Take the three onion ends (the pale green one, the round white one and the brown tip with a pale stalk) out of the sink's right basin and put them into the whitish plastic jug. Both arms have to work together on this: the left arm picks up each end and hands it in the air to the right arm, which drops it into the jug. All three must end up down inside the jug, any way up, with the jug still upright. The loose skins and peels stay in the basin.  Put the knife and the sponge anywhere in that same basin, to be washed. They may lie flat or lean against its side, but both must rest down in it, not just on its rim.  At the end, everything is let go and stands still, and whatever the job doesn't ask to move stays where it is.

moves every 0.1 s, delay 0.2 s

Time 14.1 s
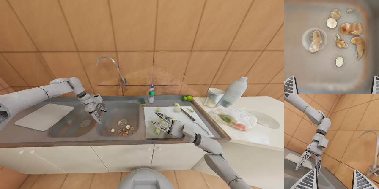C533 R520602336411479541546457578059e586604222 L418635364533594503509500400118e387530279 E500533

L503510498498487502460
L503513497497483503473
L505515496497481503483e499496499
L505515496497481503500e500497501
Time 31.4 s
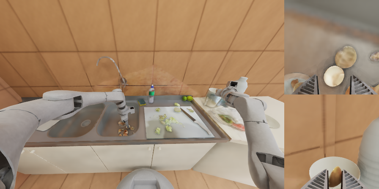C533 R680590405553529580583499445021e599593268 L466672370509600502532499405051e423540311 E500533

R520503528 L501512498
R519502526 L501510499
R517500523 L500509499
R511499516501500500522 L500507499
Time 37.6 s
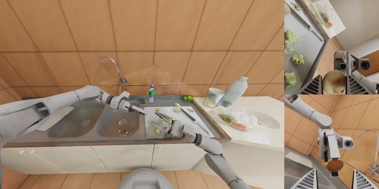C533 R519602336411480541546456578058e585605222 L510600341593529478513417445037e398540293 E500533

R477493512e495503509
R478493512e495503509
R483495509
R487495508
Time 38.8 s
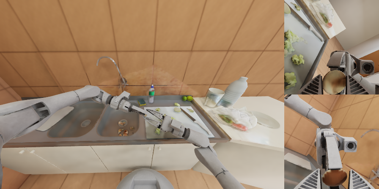C533 R506600342411481541546457578044e580607226 L510600341593529478513417445037e398540293 E500533

R500499500500500500493
R501500500500500500493 L499502499
R501500501500500500493 L499502499
R501500501500500501493 L499502499
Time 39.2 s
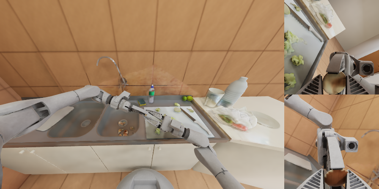C533 R505599342411481541545456578034e580607226 L510600341593529478513417445037e398540293 E500533

R501500501500500501495 L499502499
R502500502500500500495
R501499502500500500507
R501499501
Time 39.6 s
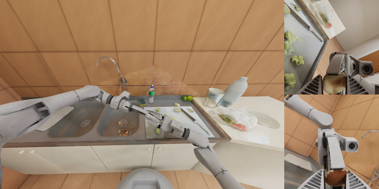C533 R505600342411480540545456578033e580607226 L510600341593529478513417445037e398540293 E500533

hold
R501499501
R501500501 L499501499499500500520
R501500501 L499501499499500500520
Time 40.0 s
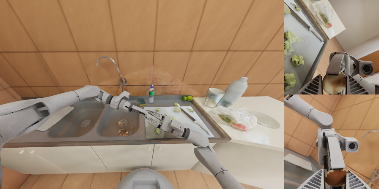C533 R505600342411480540545456578033e580607226 L510600341593529478513417445037e398540293 E500533

L499502500500500501512
hold
hold
hold
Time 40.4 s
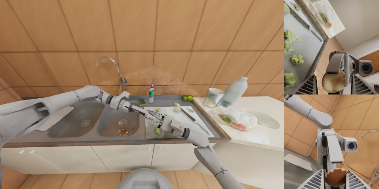C533 R506599342411480540545456578033e580607227 L510600341593529478513417446055e398540293 E500533

hold
R502500500 L498499501
R504500499 L497499501
R516502496499502500500 L486497504
R526505492 L475496506501500501500
R540505497497506501500 L464506512505500507495
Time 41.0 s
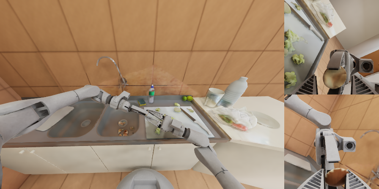C533 R508599343411480542546457578033e581606226 L508600341593529478513417446055e397540292 E500533

R551504505495511502500 L458516515508500511495
R557501512493515503500 L456526517510500515494
R560501517491518503500 L456535518513501519494
R561500519491518504500 L457537518514502520494
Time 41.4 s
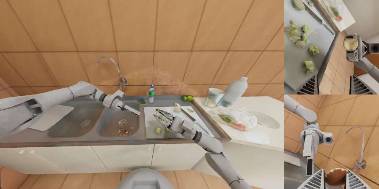C533 R526599345418479553557461573033e585604219 L493606345588542480523423440050e395535291 E500533

R560500519491518504500 L458537517514502520500
R560500520492518504500 L458538517514501520500
R560500520492518504500 L458538516514502519500
R561499521491519504500 L457539516514502519500
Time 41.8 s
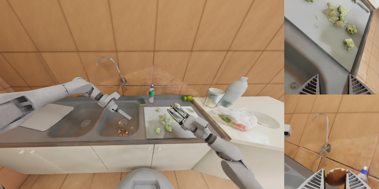C533 R553597355437482575577472558033e587601210 L475623352571570489541446427044e393531288 E500533

R560499520491518505500 L458539516514502520500
R561499520492518505500 L463541512511502520500
R561499521492518504500 L469543508508502519500
R561498522492518504500 L481546504504503518500
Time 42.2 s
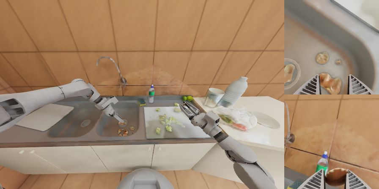C533 R579595364461488591591483537033e588599206 L456640359547588504551476418044e391531285 E500533

R560498522492518504500e498505510 L492547499500503517500e519523522
R561496523492519504500e499507517 L499545498498503516500e526525527
R561494523493519504500 L502546495496502515500
R560493523493518504500 L504534497497502511500
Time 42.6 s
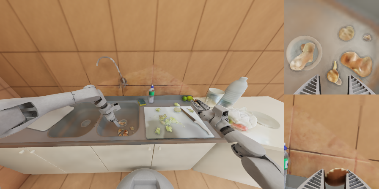C533 R606594373488498599599491512033e588600208 L447658362522597507553495415044e395537290 E500533

R561492524493518504500 L505521499499501507500
R561491525493518504500 L503510500499501503500
R562490525493518504500 L502505498
R562490525493518503500 L502500501
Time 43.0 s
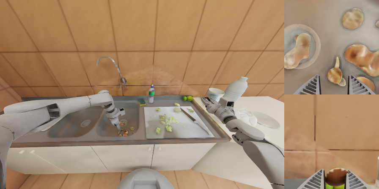C533 R633593382515510598599498485033e590602221 L447670361508600504552499414044e404543298 E500533

R563489525493518503500 L503499502
R559489525494517504500e503492570 L503499502
R556489525495517504500e501486571 L502499501
R541490519496513502500 Le501493503
